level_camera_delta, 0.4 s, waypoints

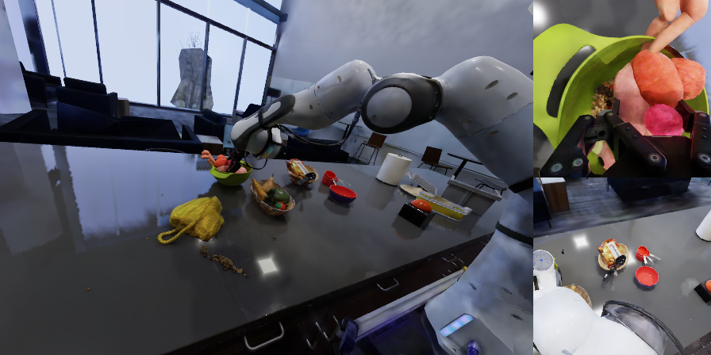R -105 346 835, -43 84 33, -16 -43 89, 63. Camera 425, 9 40 91, 98 -22 0

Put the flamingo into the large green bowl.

R497511505504499503462
